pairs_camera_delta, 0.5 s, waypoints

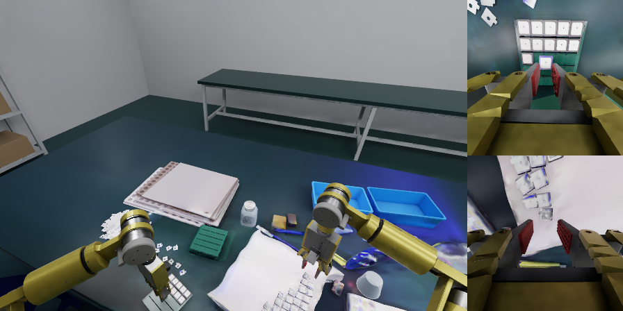R 265 389 761, 0 83 55, -73 -38 57, 39. L -233 444 714, -1 83 55, 77 36 -53, 19. Base. Camera 809, 0 -83 -55

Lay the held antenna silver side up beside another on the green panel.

R: position x=-2 y=+5 z=+2 rotation rx=-0.1 ry=+0.0 rz=-0.1 grip=+1 | L: position x=+1 y=+5 z=+4 rotation rx=-0.1 ry=-0.1 rz=+0.0 grip=-12 | base forward=+0 left=+0 turn_left=+0.0
